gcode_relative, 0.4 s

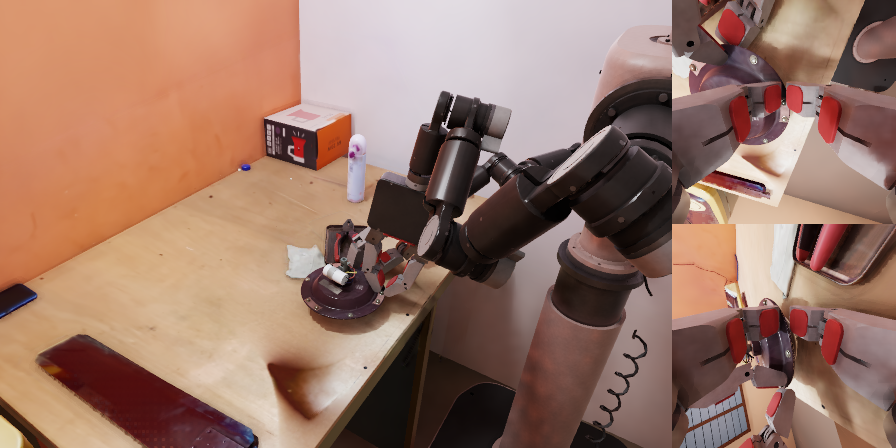R 475 179 42, 49 71 -50, -28 -42 -86, 9. L 372 215 51, 15 9 -98, -97 -16 -16, 9. Camera 9 976 752, 46 -71 -54, -84 -55 1

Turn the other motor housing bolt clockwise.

T1 G91 G1 X0.0 Y0.0 Z0.0 A0.0 B0.0 C0.0 S8.9
T2 G91 G1 X-5.4 Y-0.2 Z-0.9 A3.5 B3.4 C-27.6 S7.8
